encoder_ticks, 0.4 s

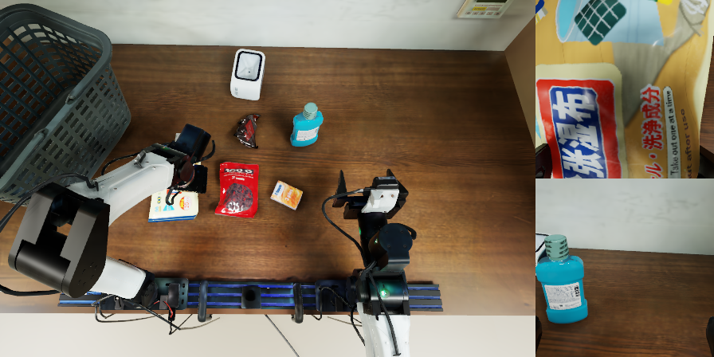R joints 1 0 2 -7 0 0, 243 -243 182, 100 1 -9, 2 -100 4, 96. L joints -22 91 47 -36 -18 -19, 278 189 38, 26 22 -94, 1 -97 -22, 77. Camera -29 -26 843, 37 -1 -93, 1 -100 1
2059,2048,2066,1972,2052,2045,96,1795,3082,2578,1639,1841,1837,77

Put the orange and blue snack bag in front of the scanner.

2059,2048,2066,1972,2052,2045,96,1795,3082,2583,1639,1841,1837,74
